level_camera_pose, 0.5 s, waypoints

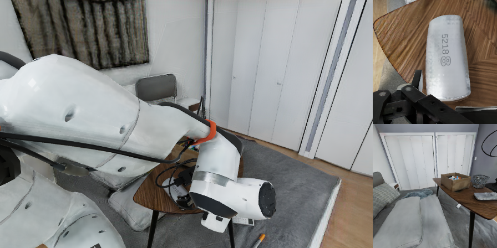R -3 520 492, -47 61 64, 81 1 59, 88. Camera 590, -1 44 90, 100 3 0
R499630373453561564581501559088

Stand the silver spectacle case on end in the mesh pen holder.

R494643376455564562581500558088
